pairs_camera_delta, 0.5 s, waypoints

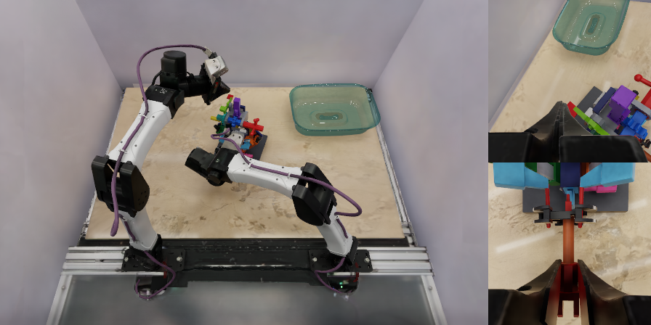R -57 13 955, 16 -30 94, 95 32 -6, 20. L -55 -233 867, 84 -25 48, 41 87 -27, 0. Camera 954, 0 -48 -87

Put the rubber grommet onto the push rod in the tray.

R: position x=+2 y=-8 z=+6 rotation rx=+0.1 ry=-0.3 rz=+0.1 grip=-20 | L: position x=+0 y=+0 z=+0 rotation rx=+0.0 ry=+0.1 rz=+0.0
